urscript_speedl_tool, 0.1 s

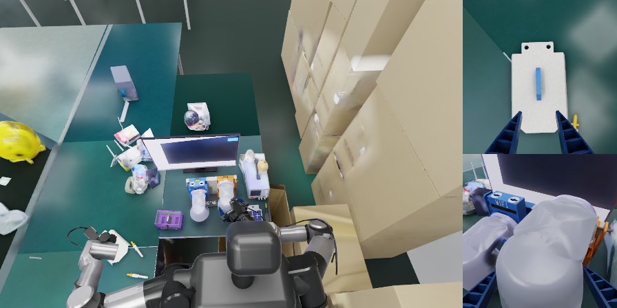R -21 1223 498, -50 43 75, 83 -1 56, 93. L -636 1296 307, -40 87 29, 60 0 80, 37. Camera 1450, 0 83 55, 100 0 0

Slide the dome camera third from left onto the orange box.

speedl(in_tool([-0.017, 0.001, 0.007, 0.00, 0.00, 0.00]), a=5) # right
rq_move(77) # right
speedl(in_tool([0.000, 0.000, 0.000, 0.00, 0.00, 0.00]), a=5) # left
rq_move(163) # left
